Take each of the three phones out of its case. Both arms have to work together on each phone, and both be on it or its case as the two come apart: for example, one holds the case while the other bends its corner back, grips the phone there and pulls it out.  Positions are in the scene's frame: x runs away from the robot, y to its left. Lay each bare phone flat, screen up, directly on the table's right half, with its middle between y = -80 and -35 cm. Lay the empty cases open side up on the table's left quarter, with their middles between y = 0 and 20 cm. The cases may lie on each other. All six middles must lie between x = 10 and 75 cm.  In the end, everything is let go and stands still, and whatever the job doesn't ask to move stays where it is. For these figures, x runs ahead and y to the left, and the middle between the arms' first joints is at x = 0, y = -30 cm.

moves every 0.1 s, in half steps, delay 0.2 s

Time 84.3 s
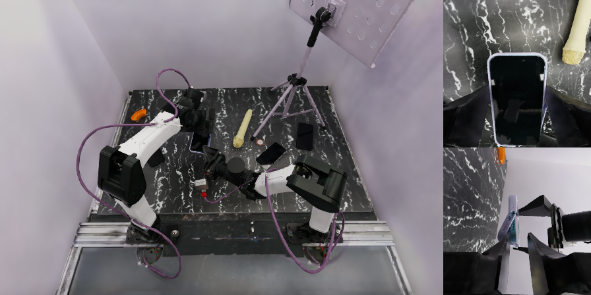C559 R475676352416513553486401502025 L476677381521581554598485486075

R493498507 L501502496
R496498504 L503502497
R496498504 L503502497
R497498503 L503502497
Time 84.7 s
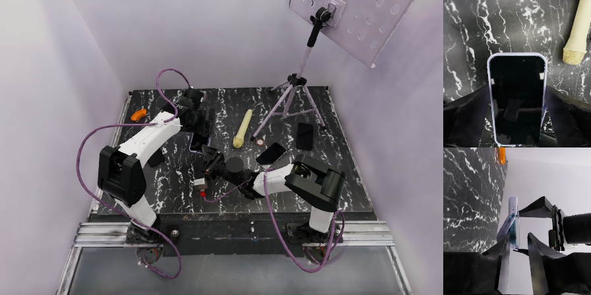C559 R474677353416513553486401503025 L476677381520581554598485486075

R497498503 L503502497
R497498503 L503502497
L503502497
L501502496
L503500497
L501502496
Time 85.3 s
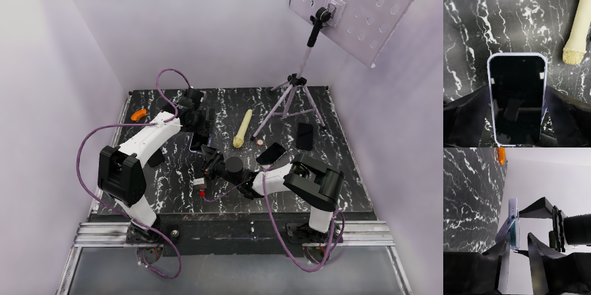C559 R474677353416513553486401502025 L476677381520581554598485486075

L503502497
L501502496
L503502497
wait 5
R500498500500500500476
R500498500500500500476
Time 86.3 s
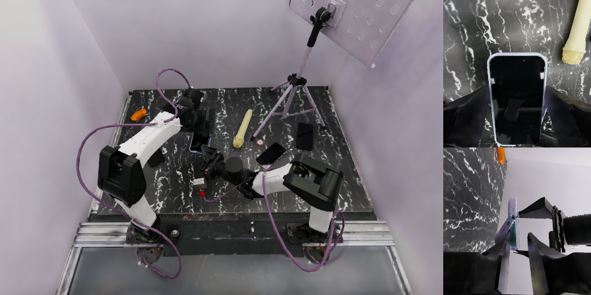C559 R474677353416513553486401502025 L476677381521581554598485485075

R500494500501500501485
R500488500500500503493
R500488500500500503493
R500488500500500503493
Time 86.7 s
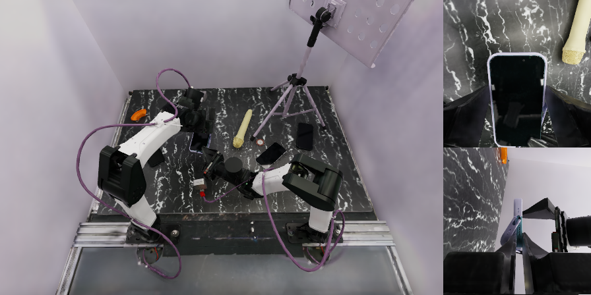C559 R474678353416514553484401502008 L476677381521581554598485485075

R500488500
R500488500
R500490500
R500490500
R500490500
R500490500
R499490499
R499490499
R499492499
R500492500
R500492500
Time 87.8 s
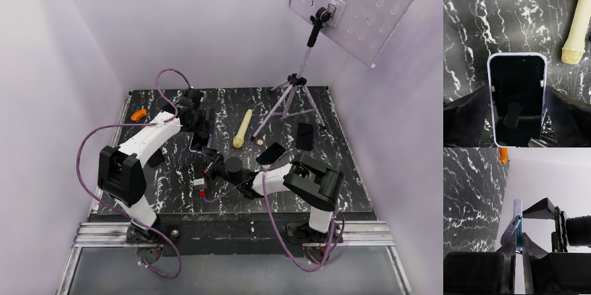C559 R474678353416515553484401503008 L476677381521581554598484486075

R500492500
R500492500
R500492500
R500492500
R499494499
R499494499
R500494500
R500494500
R500494500
R499494499
R500494500
R500494500
R500494500
R497486500 L499504499
R497480500 L499508499
R497480500 L499508499
R496474502 L499512499
R494470503 L499514499
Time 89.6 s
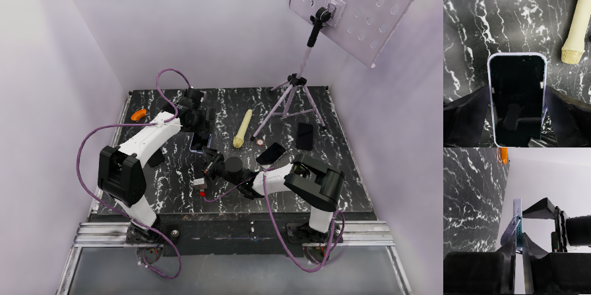C559 R474678353417515553484401503008 L476677381521581554598484486075

R493466502 L497516500
R492460503504500504493 L497516500
R490460504506500503493 L496516502
R490482504 L490510507503500506490
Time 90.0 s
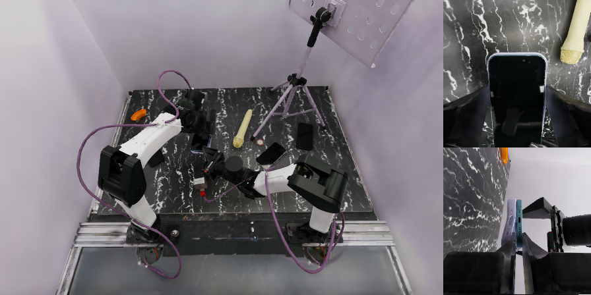C559 R474675353416514553486401504008 L477679380522582553598483486075

R492504503501500493493 L485506513506500506490
R493516502500500492493 L483502514507502507490
R493516502498500490493 L483502514507502507490
R493516502498500490493 L483500517507502507490
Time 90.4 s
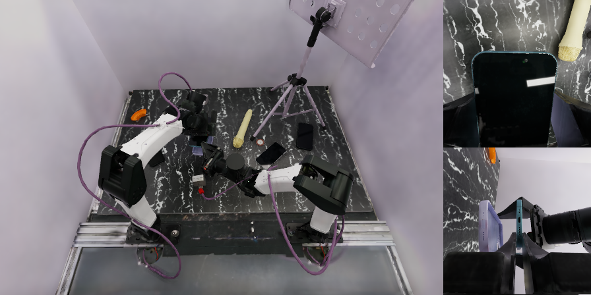C559 R474669353416510553490401502008 L478680379523582552597481487075

R493516502498500490493 L483500517507502507490
R493516502500498492493 L485500516507502507490
R494518500498498493493 L485500513507502507490
R496518499498498493493 L486500512504500507490
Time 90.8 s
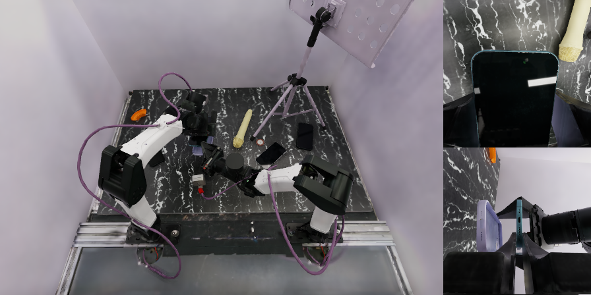C559 R474669353416510554489401502008 L478680379523582552597481487075

R497518497497498494493 L489498509
R499518499 L493496507
R500518497 L494496506
R500518497 L496496504
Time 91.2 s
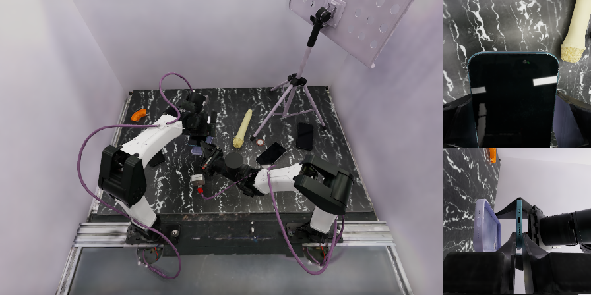C559 R473669354416511554488401501008 L478681379522582553597483485075

R501516499 L497496506
R501514499 L499496504
R503514500 L499496504
R503514500 L500496503
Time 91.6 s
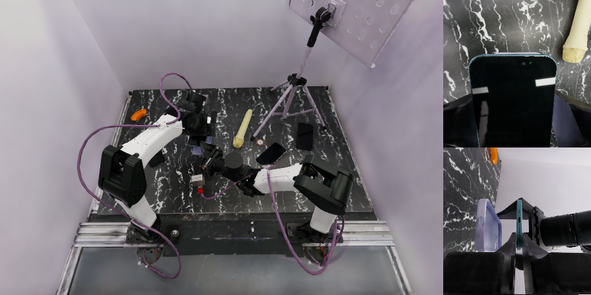C559 R473669353416512553487401501008 L477681380521582553598484485075

R503512500 L500496503
R503508500
R503506500
R503506500
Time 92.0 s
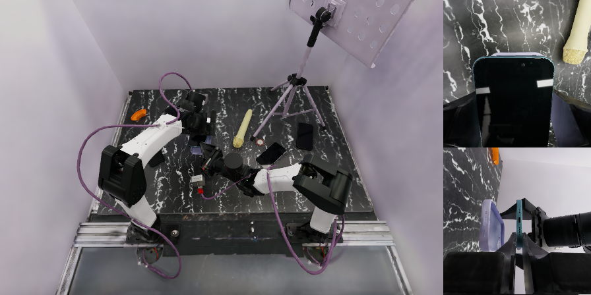C559 R473670353416512553486401502008 L477680380521581554598485485075

R503506500 L503502497
R503506500 L503504497
R503506500 L503502497
R503506500 L503502497
R503504500
R503504500
R500504486 L503502514
R498504470 L503502531
R495502451 L508502555
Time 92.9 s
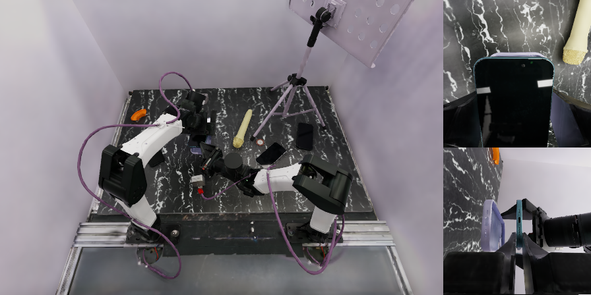C559 R473671353416513553486401502008 L477680380521582554598485486075

R492494437 L509502572
R490484432 L510500576
R493472435504502507493 L511500572
R501462462506504508493 L480508556
